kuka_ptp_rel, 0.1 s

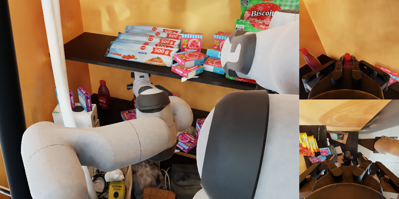R joints 0 -40 1 -153 0 113 46, 332 -215 771, 0 0 -100, -100 0 0, 85. L joints -40 95 66 -68 -143 182 12, 819 359 539, 80 46 -39, 50 -87 -1, 22. Camera -328 -134 1264, 78 29 -55, 35 -94 0

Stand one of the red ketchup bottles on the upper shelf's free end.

L: PTP_REL {A1 -0.45, A2 -1.75, A3 -0.31, A4 -1.50, A5 1.23, A6 -0.41, A7 0.16}
L: GRIP(10.4)
